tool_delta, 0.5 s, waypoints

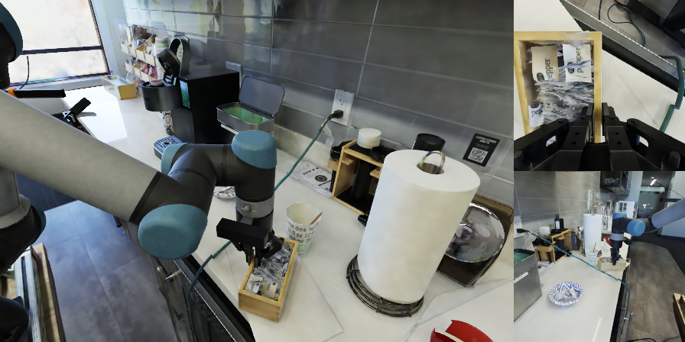R 3 488 399, 1 100 0, -94 1 33, 9. Camera 552, 1 53 85, 100 -2 0

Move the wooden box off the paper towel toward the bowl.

R516546423499500504491
